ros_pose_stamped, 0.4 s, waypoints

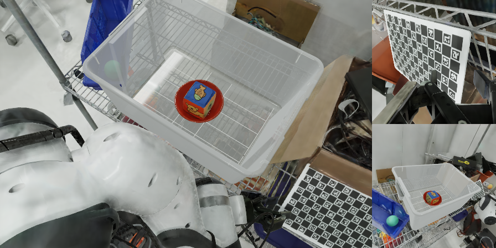R 583 -391 68, 63 -68 -38, 41 71 -58, 55. Camera 327 -255 903, 34 24 -91, 58 -81 0
pose: {position: {x: 0.5829, y: -0.3914, z: 0.0676}, orientation: {x: 0.058, y: 0.829, z: -0.380, w: 0.407}}
gripper: {position: 0.0548}

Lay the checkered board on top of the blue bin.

pose: {position: {x: 0.6108, y: -0.4166, z: 0.0515}, orientation: {x: 0.058, y: 0.828, z: -0.372, w: 0.415}}
gripper: {position: 0.0550}
